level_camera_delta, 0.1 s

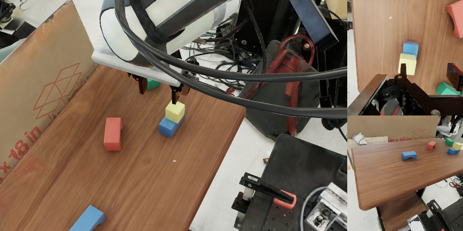R -26 607 507, 1 100 -1, -93 1 38, 61. Camera 707, 0 80 60, 100 0 0

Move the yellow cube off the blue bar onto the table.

R519496498501513501499
